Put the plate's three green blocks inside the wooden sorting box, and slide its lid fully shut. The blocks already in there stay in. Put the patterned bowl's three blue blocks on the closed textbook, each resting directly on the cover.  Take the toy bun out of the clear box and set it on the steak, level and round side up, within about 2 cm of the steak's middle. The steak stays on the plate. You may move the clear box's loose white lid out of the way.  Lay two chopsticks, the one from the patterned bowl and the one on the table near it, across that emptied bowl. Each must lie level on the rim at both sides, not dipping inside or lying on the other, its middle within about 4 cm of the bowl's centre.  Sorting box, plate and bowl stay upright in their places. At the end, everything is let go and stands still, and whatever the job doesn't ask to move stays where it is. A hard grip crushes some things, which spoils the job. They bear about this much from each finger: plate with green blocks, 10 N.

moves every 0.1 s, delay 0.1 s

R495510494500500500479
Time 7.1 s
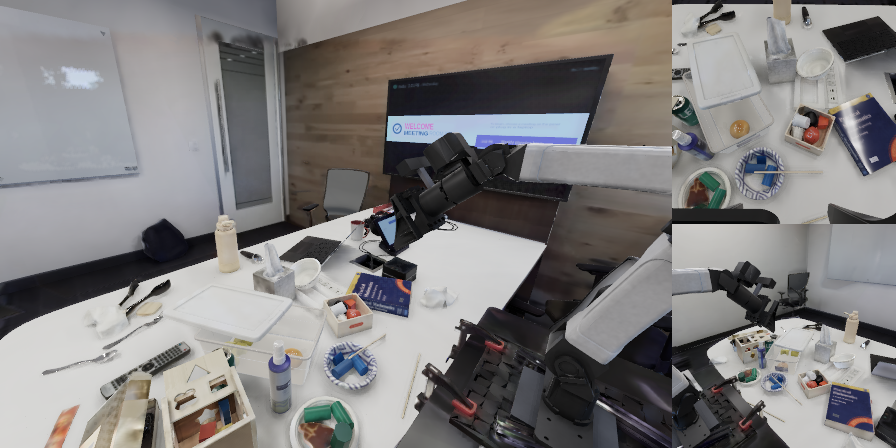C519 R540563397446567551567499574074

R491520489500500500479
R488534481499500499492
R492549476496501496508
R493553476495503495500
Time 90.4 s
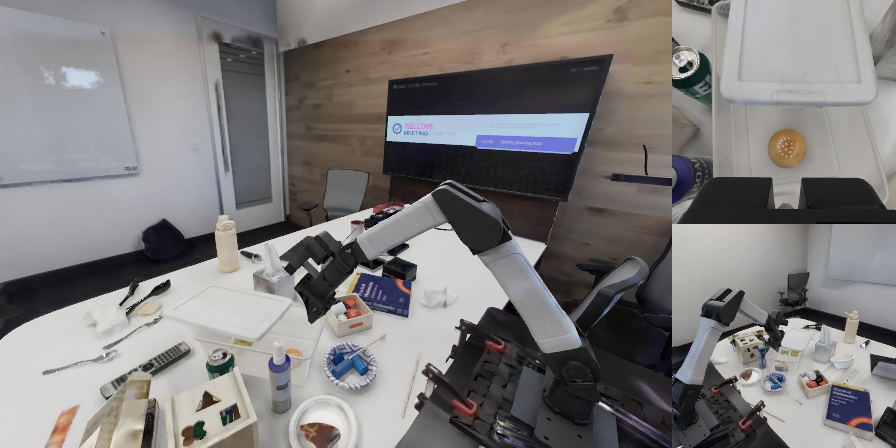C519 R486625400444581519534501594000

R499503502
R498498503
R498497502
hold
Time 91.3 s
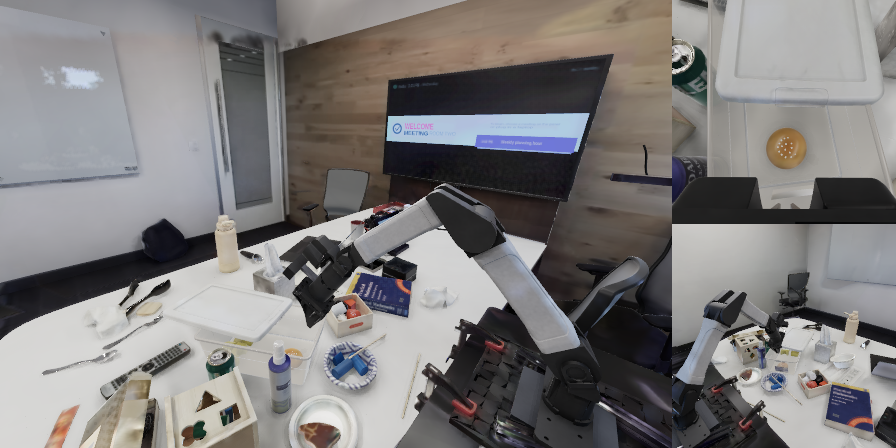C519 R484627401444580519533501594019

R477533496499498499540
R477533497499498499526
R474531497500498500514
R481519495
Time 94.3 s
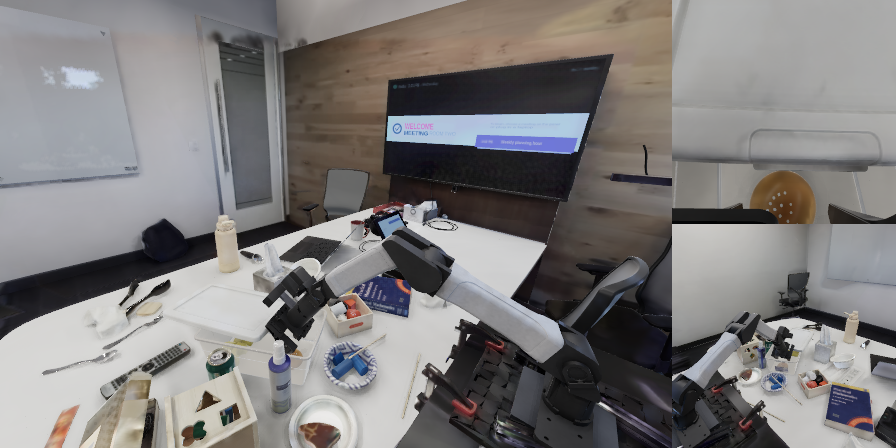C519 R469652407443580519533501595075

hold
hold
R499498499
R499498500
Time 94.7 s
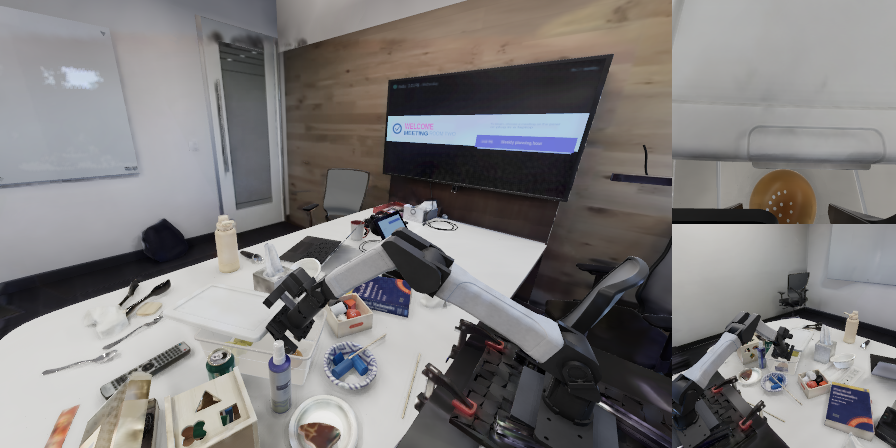C519 R470652407443580519533501595075

R499498499
R499498500
R499498499
R499498500
R499498500
R499498500
R499498500
R500504498500501499500
R500510497500501498500
R500510497
R502515496
R504518497499501497500
R504518498
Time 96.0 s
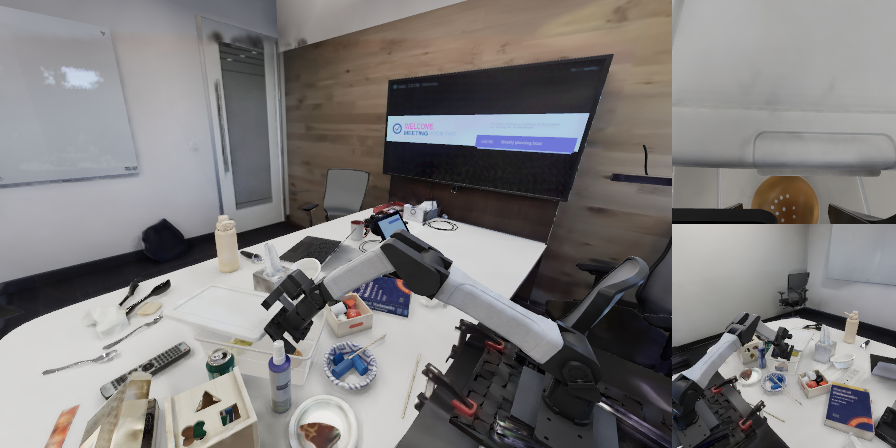C519 R469654407444580520533500594075

R503514499
R502512499
R500511499
R501512499
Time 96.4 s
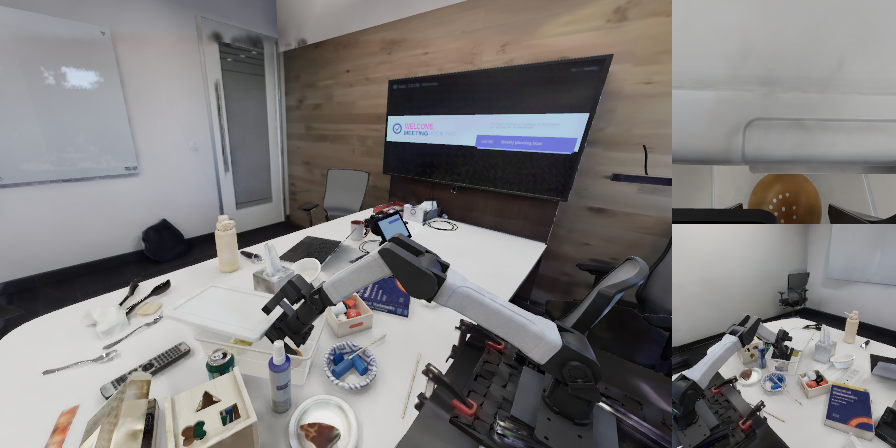C519 R470657407445581519534500594075

R501514499
R501512499
R501509499
R500505499
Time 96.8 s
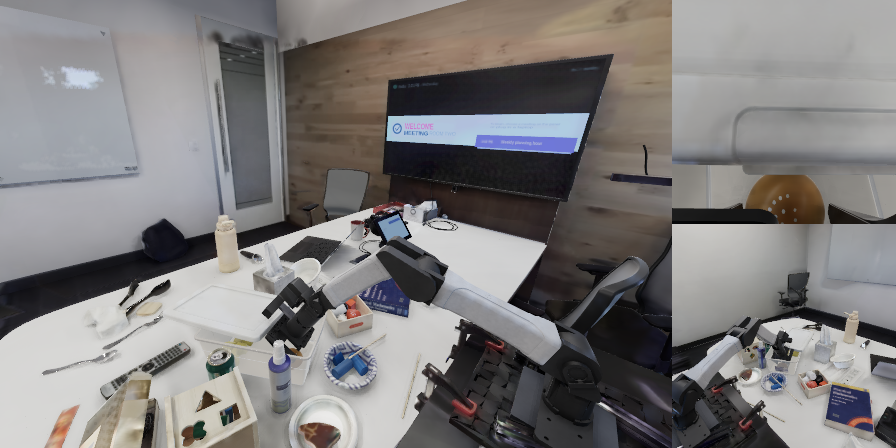C519 R470660406446582519534500594075

R499503500
R499503500
R499503500
R500503499
R501503499
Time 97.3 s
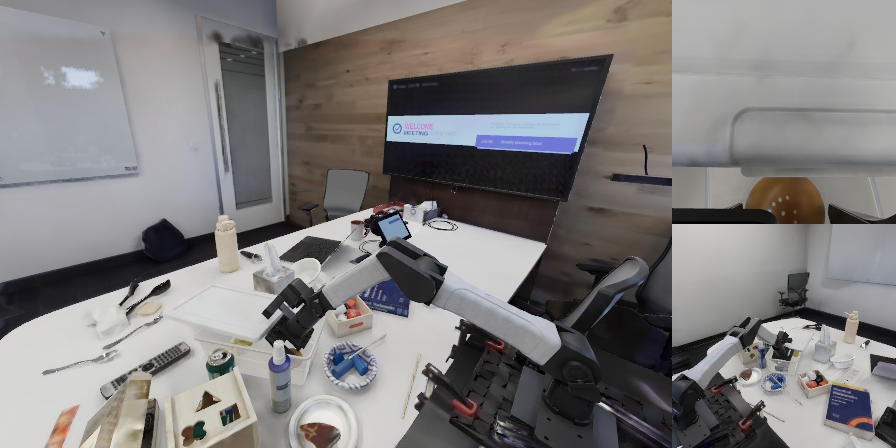C519 R470660406445581520534500594075

R501503499
R501502499
hold
hold
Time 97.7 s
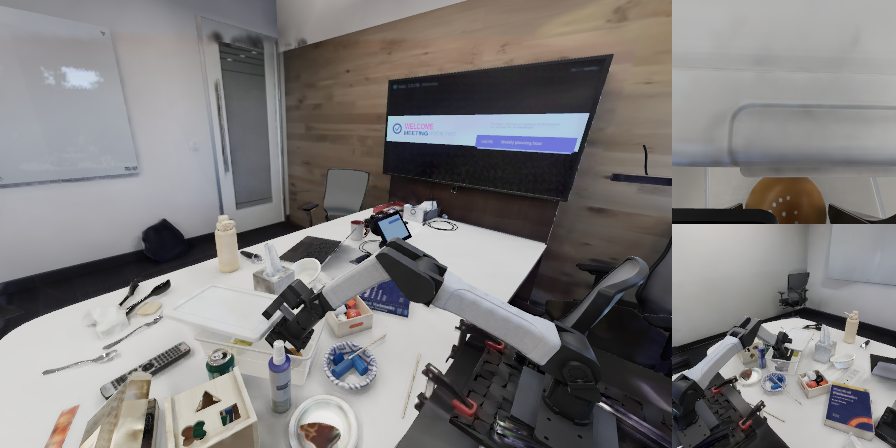C519 R470661406445581520534500594075

hold
R501501500499500500460
R500501500499500500460
R500501500500500500460
R501501500500500500460
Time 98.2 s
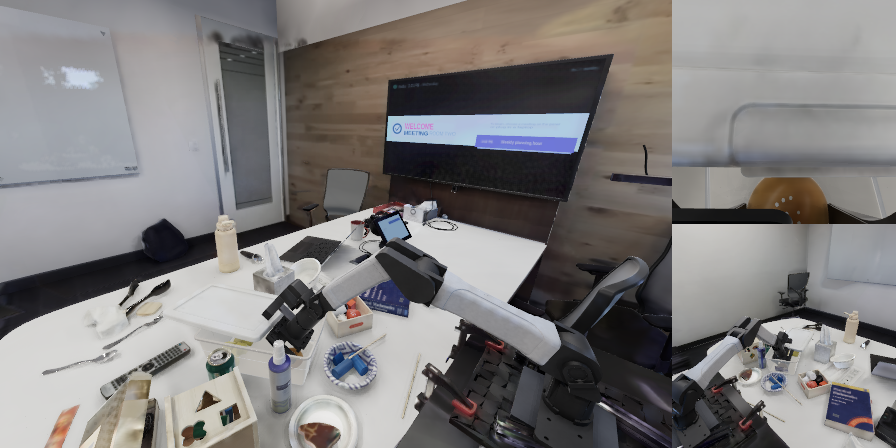C519 R470661406445581519534500594068

R501500500500500500460
R497486502500500502490
R494471504501500504490
R495467503501500504490
R496463503502500503490
R500460501501500502490
R504458499501500501490
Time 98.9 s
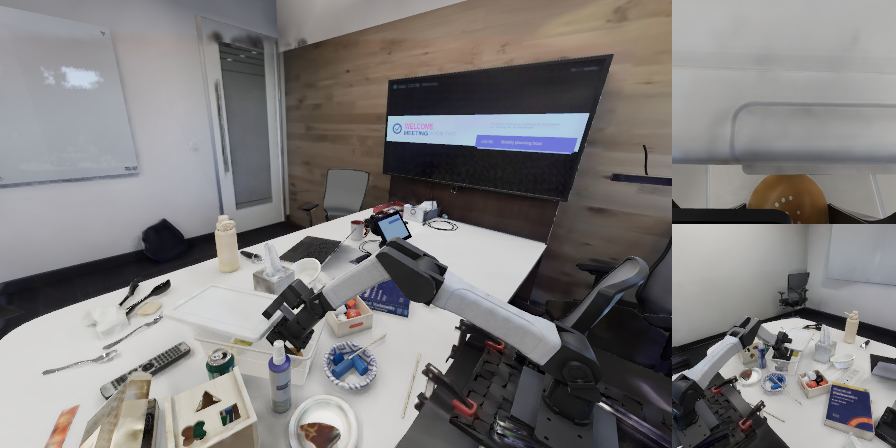C519 R470660406445582519534500594068

R506455498500500501490
R508454498
R506448498
R505442499
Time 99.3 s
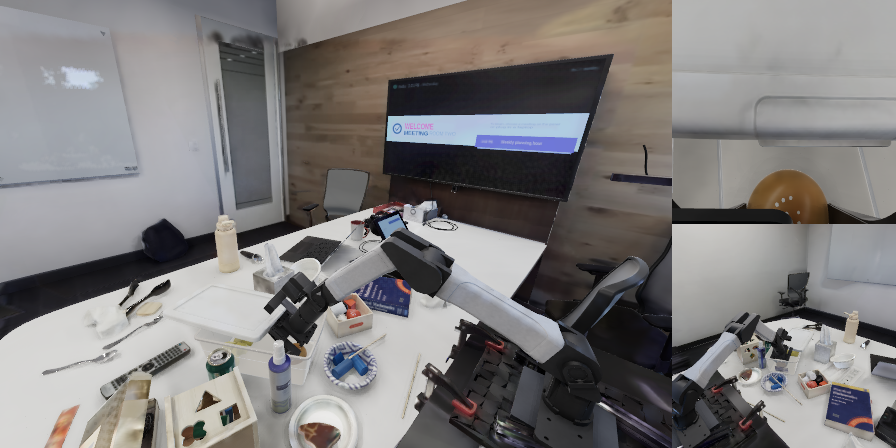C519 R473654405447583519534501594068

R504436499
R504432499501500503490
R505431498501500503490
R506433497501500504490
